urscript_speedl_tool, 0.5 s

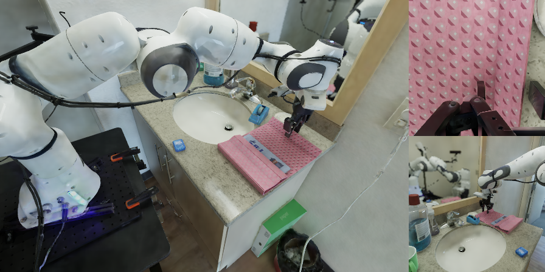R 350 564 599, -2 100 0, 83 1 56, 50. Camera 597, 0 70 71, 100 0 0

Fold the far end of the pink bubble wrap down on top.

speedl(in_tool([0.001, -0.022, 0.000, 0.00, 0.00, 0.00]), a=5)
rq_move(139)
